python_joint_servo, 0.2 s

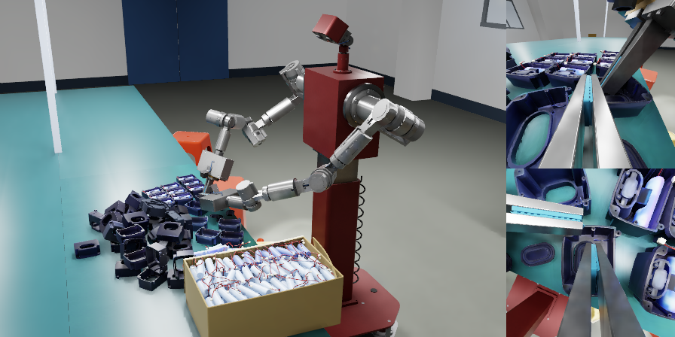R joints 145 -81 39 75 -144 84 23, 472 -180 32, 39 17 -91, 39 -92 0, 0. L joints -121 -112 129 -32 -110 27 114, 491 -146 43, 37 -91 -20, -93 -38 0, 0. Camera 943 1681 840, -32 -88 -34, -94 34 0
right.servo_j([2.536, -1.417, 0.683, 1.314, -2.506, 1.469, 0.409])
right.gripper.move(0.000)
left.servo_j([-2.104, -1.956, 2.245, -0.563, -1.921, 0.464, 1.985])
left.gripper.move(0.000)

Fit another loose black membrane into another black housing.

right.servo_j([2.535, -1.413, 0.684, 1.315, -2.507, 1.468, 0.409])
left.servo_j([-2.104, -1.956, 2.247, -0.564, -1.921, 0.463, 1.983])
